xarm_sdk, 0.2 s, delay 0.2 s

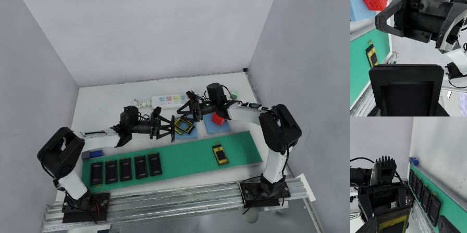R 331 -50 195, -5 96 -27, 12 -26 -96, 67. L 257 8 204, -2 -98 -17, 4 -17 98, 57. Camera -180 -6 967, 55 -1 -84, -6 -100 -3
right.set_servo_cartesian([330.9, -49.5, 195.2, -105.8, -5.9, 4.9])
right.set_gripper_position(608)
left.set_servo_cartesian([257.2, 8.0, 203.7, 100.0, 2.6, -0.6])
left.set_gripper_position(511)

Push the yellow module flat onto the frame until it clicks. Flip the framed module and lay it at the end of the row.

right.set_servo_cartesian([328.7, -77.4, 149.7, -127.7, -8.8, 18.1])
right.set_gripper_position(613)
left.set_servo_cartesian([237.2, 20.0, 158.0, 125.3, 3.3, 4.2])
left.set_gripper_position(370)
